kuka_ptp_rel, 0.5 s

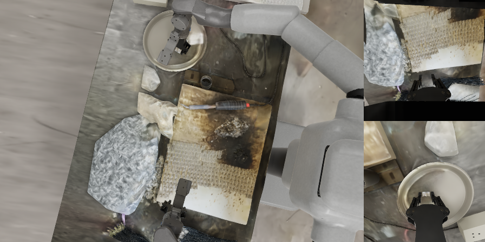R joints 70 34 -92 -35 16 11 66, 543 -332 -6, 4 18 -98, 97 -24 0, 32. L joints -95 58 109 -99 -21 31 -66, 405 250 104, -1 -17 -99, -100 7 -1, 32. Camera 432 45 1312, 2 -8 -100, -97 -25 0

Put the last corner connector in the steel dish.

R: PTP_REL {A1 7.16, A2 10.52, A3 -0.11, A4 -17.98, A5 -0.82, A6 8.92, A7 4.54}
R: GRIP(32.2)
L: GRIP(33.0)
